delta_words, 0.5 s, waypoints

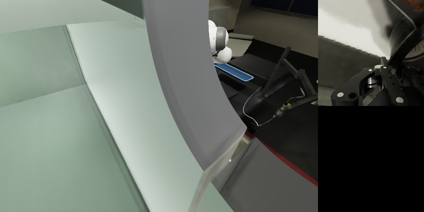R 217 846 439, -21 91 -35, 85 -1 -53, 18. Camera 957, 0 66 76, 100 0 0

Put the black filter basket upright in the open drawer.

R down 16 tipaway 0 close 18
